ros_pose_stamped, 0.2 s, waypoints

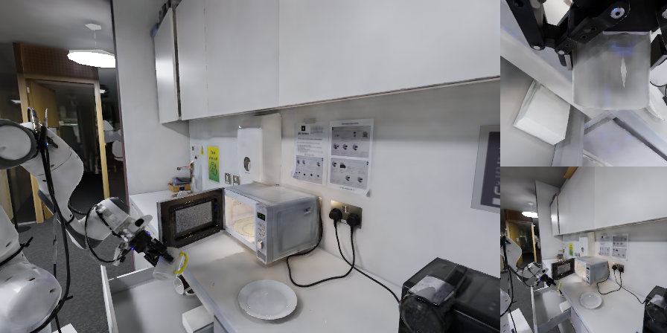R 406 7 63, 37 -69 -62, -15 -70 70, 82. Camera -57 -754 548, 77 62 -14, 63 -78 -1
pose: {position: {x: 0.4061, y: 0.0073, z: 0.0627}, orientation: {x: 0.900, y: 0.004, z: 0.204, w: 0.385}}
gripper: {position: 0.0819}

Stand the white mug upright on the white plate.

pose: {position: {x: 0.4205, y: -0.0261, z: 0.0821}, orientation: {x: 0.886, y: -0.036, z: 0.254, w: 0.388}}
gripper: {position: 0.0411}
